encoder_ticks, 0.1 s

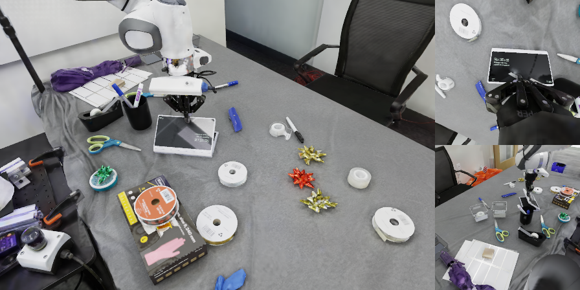R joints -130 -47 120 -117 56 129 -90, 571 -73 94, -1 1 -100, -72 69 1, 0. Camera 270 -721 611, 39 63 -67, 82 -57 -6
566,1508,3413,719,2685,3511,1020,0

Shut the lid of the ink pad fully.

518,1430,3471,802,2725,3523,1055,0
